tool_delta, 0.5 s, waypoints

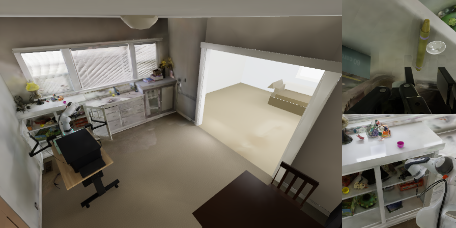R -2141 1808 2860, -66 74 11, -19 -2 -98, 31. Camera 1842, 0 51 86, 100 0 0

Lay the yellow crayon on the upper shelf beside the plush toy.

R503498519502501500499
